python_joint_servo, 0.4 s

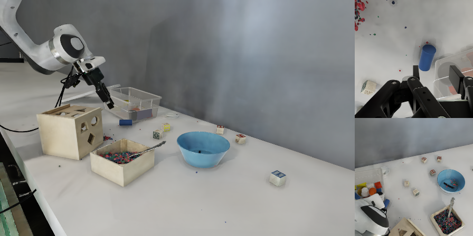R joints -26 -13 43 -148 -29 156 73, 499 110 104, 40 -23 -89, 49 87 0, 46. Camera 66 -736 362, 67 67 -32, 71 -70 5
arm.servo_j([-0.457, -0.219, 0.751, -2.588, -0.507, 2.722, 1.272])
arm.gripper.move(0.046)

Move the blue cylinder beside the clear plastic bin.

arm.servo_j([-0.539, -0.134, 0.811, -2.547, -0.669, 2.724, 1.408])
